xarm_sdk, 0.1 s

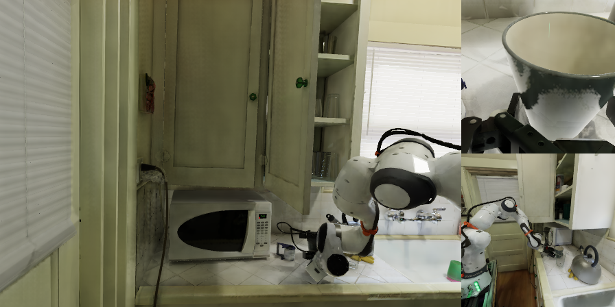R 677 -9 31, 78 -51 -35, -55 -84 0, 88. Camera -161 807 545, 92 -39 -6, -39 -92 4
arm.set_servo_cartesian([677.5, -9.2, 30.9, 179.9, -69.4, -33.1])
arm.set_gripper_position(850)

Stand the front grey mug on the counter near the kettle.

arm.set_servo_cartesian([678.4, -7.0, 32.6, 179.6, -69.8, -32.7])
